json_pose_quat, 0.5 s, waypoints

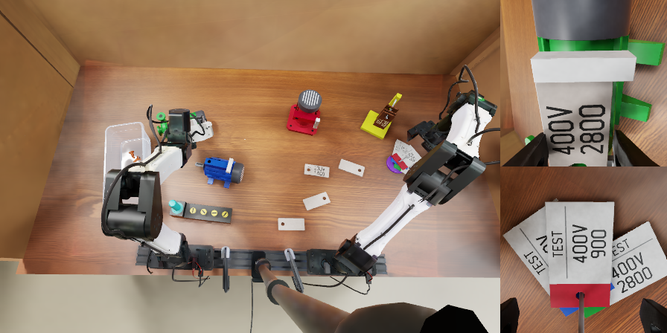R 368 -521 90, 0 1 -100, -85 -53 -1, 79. L 416 284 97, 67 25 -70, -65 -24 -72, 39. Camera -37 23 930, 36 2 -93, 4 -100 -1
{"right": {"position": [0.368, -0.521, 0.090], "rotation": [0.006, -0.875, 0.484, 0.004], "gripper": 0.079}, "left": {"position": [0.416, 0.284, 0.097], "rotation": [0.320, -0.755, 0.527, -0.223], "gripper": 0.039}}

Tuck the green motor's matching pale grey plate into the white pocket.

{"right": {"position": [0.367, -0.521, 0.089], "rotation": [0.002, -0.873, 0.488, 0.003], "gripper": 0.080}, "left": {"position": [0.411, 0.286, 0.093], "rotation": [0.315, -0.753, 0.534, -0.222], "gripper": 0.029}}
